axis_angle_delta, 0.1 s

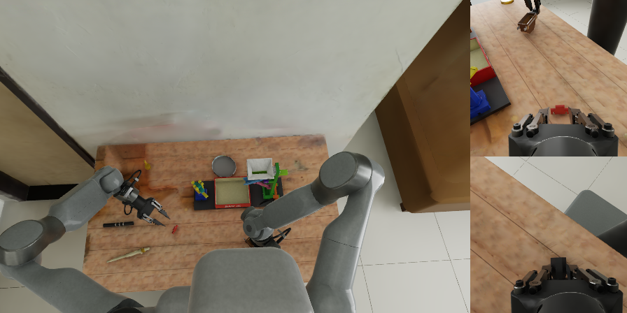R 207 -150 44, -20 -17 -97, -63 77 0, 25. L 357 245 76, -35 -61 -71, -86 51 -2, 33. Camera 48 -18 1272, 44 -2 -90, -4 -100 0

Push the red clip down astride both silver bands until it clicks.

right position: 0.0 0.0 -0.1; rotation: -0.47 -0.61 0.64 0.1; gripper: 0.0
left position: -0.2 0.3 -0.3; rotation: 0.16 0.70 0.69 0.6; gripper: 3.2
